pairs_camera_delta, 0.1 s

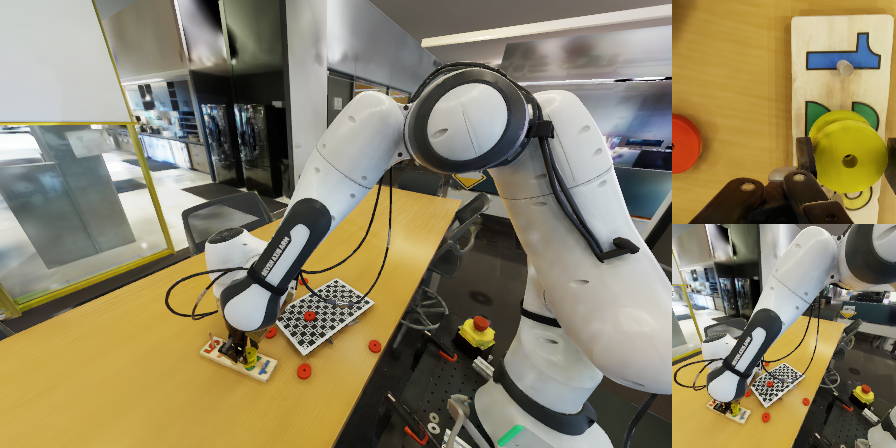R -225 332 593, -2 91 42, -35 39 -85, 36. Camera 609, 3 -90 -43

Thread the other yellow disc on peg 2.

position x=+0 y=+3 z=+2 rotation rx=+0.0 ry=-0.1 rz=+0.2 grip=-36
